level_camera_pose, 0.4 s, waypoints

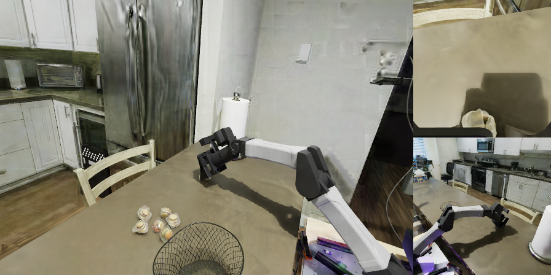R 37 479 806, -57 66 49, 66 1 75, 63. Camera 499, 2 35 94, 100 -7 0
R509620451443566549566501575063

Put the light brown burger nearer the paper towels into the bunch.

R507621453442564551565500576058
